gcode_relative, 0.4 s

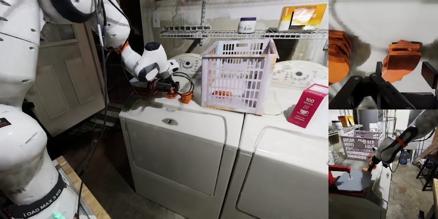R 713 112 33, 50 14 -85, -27 96 0, 63. Camera 44 -455 449, 62 58 -52, 67 -75 -4

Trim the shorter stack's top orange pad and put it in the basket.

G91 G1 X-0.4 Y-0.3 Z-0.1 A0.1 B0.4 C0.0 S56.9
